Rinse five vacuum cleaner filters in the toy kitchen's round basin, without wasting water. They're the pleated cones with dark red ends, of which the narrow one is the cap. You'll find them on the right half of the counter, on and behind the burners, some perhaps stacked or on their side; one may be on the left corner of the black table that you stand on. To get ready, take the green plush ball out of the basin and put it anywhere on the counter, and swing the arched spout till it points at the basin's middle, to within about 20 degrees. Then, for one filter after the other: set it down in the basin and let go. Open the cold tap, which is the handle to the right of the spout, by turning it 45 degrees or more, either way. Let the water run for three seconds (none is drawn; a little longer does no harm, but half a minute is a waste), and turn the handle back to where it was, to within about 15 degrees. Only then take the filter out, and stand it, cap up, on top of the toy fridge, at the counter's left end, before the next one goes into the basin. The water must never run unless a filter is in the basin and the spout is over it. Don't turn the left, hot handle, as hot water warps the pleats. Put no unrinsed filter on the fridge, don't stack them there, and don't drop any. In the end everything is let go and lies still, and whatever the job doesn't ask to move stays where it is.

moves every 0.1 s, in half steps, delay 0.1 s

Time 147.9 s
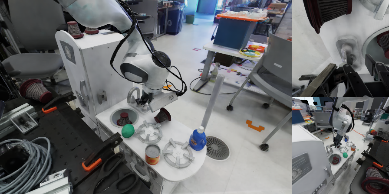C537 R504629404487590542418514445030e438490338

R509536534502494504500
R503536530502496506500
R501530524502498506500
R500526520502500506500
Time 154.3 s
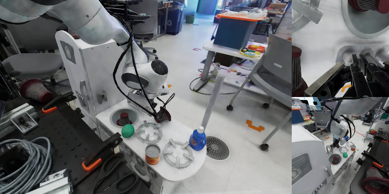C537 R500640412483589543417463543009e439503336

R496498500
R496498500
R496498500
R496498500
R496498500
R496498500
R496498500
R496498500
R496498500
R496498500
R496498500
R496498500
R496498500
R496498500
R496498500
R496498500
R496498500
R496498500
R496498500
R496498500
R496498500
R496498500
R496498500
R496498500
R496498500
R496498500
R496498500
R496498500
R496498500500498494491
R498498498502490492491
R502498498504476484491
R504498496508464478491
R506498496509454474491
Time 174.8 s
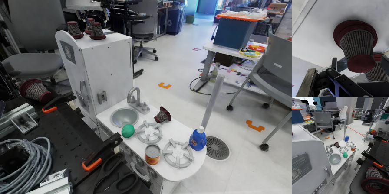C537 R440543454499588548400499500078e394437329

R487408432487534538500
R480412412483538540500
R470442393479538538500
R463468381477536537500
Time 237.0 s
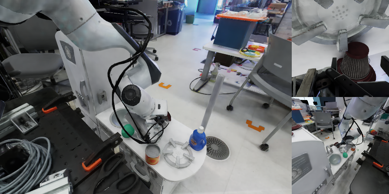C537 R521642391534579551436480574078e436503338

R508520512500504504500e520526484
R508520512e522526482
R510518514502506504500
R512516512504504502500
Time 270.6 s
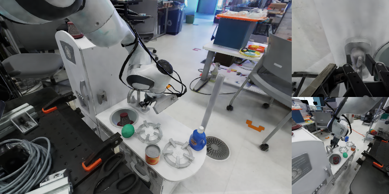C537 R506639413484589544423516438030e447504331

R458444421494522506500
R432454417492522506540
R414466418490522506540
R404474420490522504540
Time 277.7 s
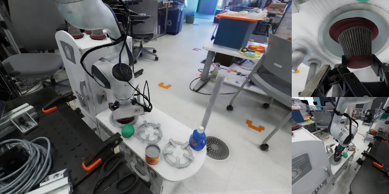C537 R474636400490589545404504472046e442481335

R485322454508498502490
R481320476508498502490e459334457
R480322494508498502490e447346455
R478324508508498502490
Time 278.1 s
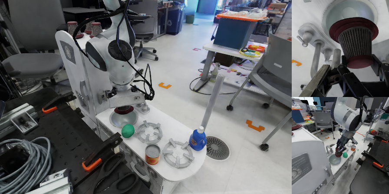C537 R473613395489587548404503472046e441459329

R478326514506500504490
R478328518506500504490
R482328520506500504490
R484328520506502504490
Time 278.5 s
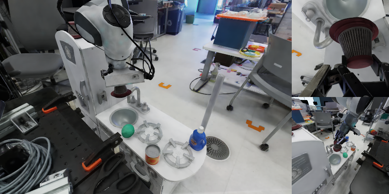C537 R471589398487585551404503471046e435441322

R486328522506502504490e425400434
R484328522506502504490e424408430
R485328524508502502490
R475330533508502504490
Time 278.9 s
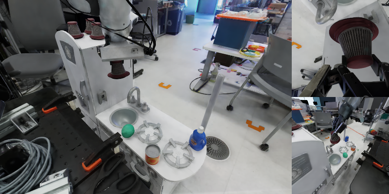C537 R470566401485583554404502470046e427427313

R469332539508504504490
R447348551510504504490
R427362564510504504490
R415400568510502504490
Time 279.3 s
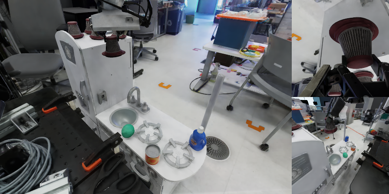C537 R465544406484581557404501471046e419418303

R413432568508502504490
R419456568506502502490
R451472553504504500490
R455480557506506498490
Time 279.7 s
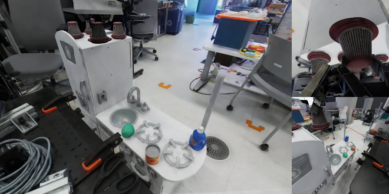C537 R450535414479579558405498469046e413415299

R453482563508508496490
R448484571508510496490
R457486567508508496490
R467500565508508498490
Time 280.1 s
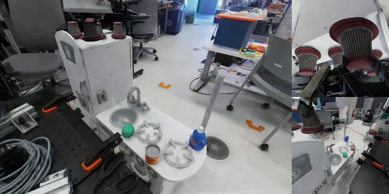C537 R441534418479578559405498468046e411415300

R479508560508508498490
R489514558508508496490
R495516558506506494490
R501508554506506494490
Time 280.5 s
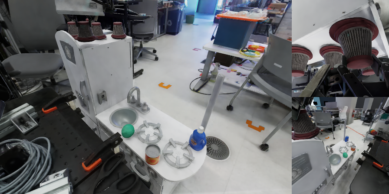C537 R435536421478577559405496470046e410416302

R505508550508506494490
R507508546508506494490
R509508544508506494490
R511510542506504492490
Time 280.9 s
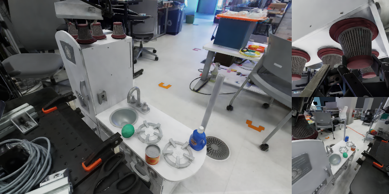C537 R434539422478577560405496470046e410417305

R511510542506504492490e491520536
R511508542506504492490e491520534
R511504542508504492490
R513498540508504492490
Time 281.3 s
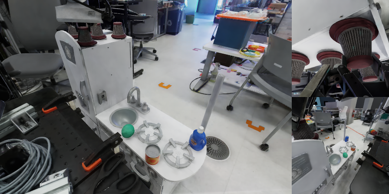C537 R433542423478577560405496470046e410418307

R515494538506504492490
R517494536506504494490
R517494536506504494490
R515494536506504494490
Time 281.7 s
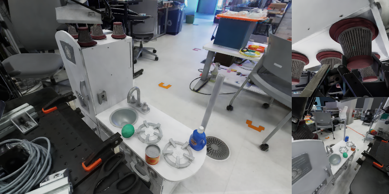C537 R433542423478577560405496471046e410419308

R513496534504504494490
R509498524502502494490
R504498514
R502498504
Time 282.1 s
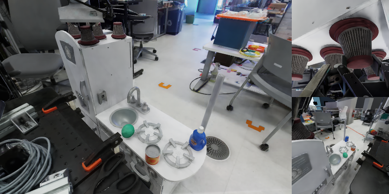C537 R434542427481576562404499472046e410420310

R502498498
R502498496
R500498496
R498498496
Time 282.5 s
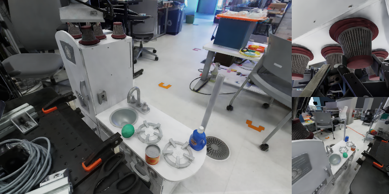C537 R435542428482576562404500472046e410421310

R498498496
R498498496
R498498496
R498498496
R498498496
R498498496
R498498496
R498498496
R498498496
R498498496
R498498496
R498498496500500502532
R498498498500500502532
R498498498502500502532
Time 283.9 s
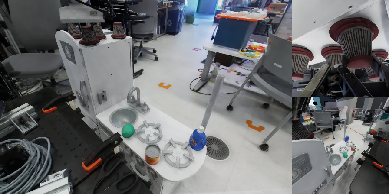C537 R435542428482576562404500472050e409420310

R498500498500500502524
R498506496500500502515
R498508498500498500506
R498506500
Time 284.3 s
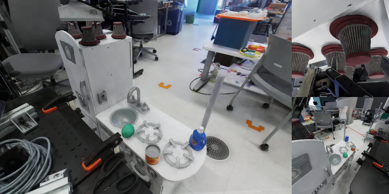C537 R435541427482576562404500473078e409420309

R500504502
R500504502
R500504502
R500504502
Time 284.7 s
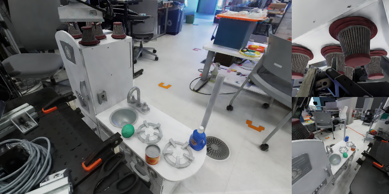C537 R435541427482576562404500472078e410420309

R500504502
R500504502
R504484488
R509466474
R515440452
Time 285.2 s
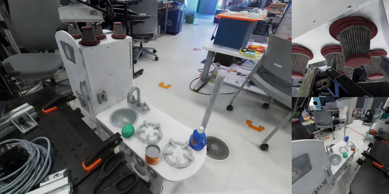C537 R435541427482576563404500472078e410419309

R517418434
R518398416498502502509
R518386404498502504509
R512396406498502504507
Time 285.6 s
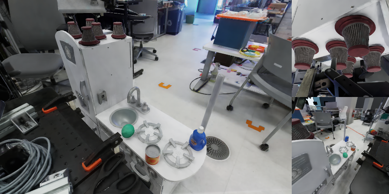C537 R439532421483576563404502471084e409415300

R506410414
R499442436
R495468458496502504500
R493488476496502504500
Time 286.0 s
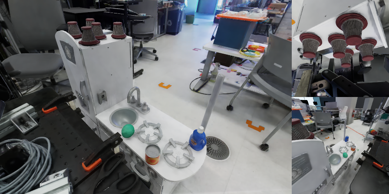C537 R441519411482575564404502471087e407410286

R496496486496502504500
R500498490496504502500
R500496492
R500494494
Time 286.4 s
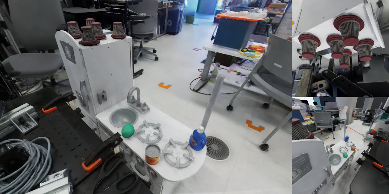C537 R440519409482575563404501471087e406409284

R500492496
R498494498
R496496500
hold
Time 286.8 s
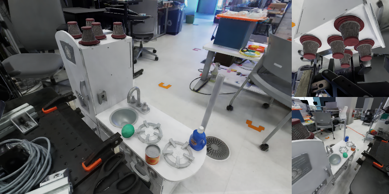C537 R441518409482576563404500472087e406409283

hold
hold
hold
R504502500
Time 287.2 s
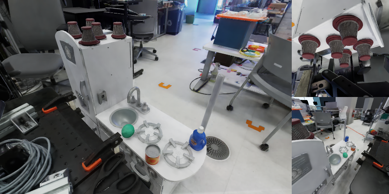C537 R440518409482576563404500472087e406409283

R504502502
hold
hold
hold
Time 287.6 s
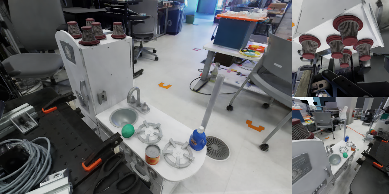C537 R440518409482576563404500472087e406409283

hold
hold
hold
hold
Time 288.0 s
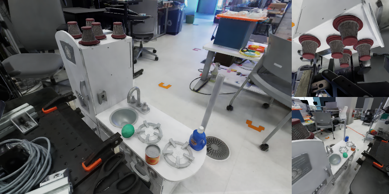C537 R440518409482576563404500472087e406409283

hold
hold
hold
hold
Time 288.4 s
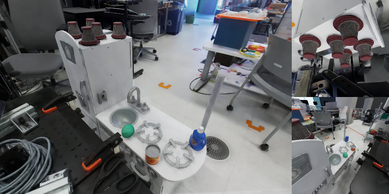C537 R440518409482576563404500472087e406409283

done
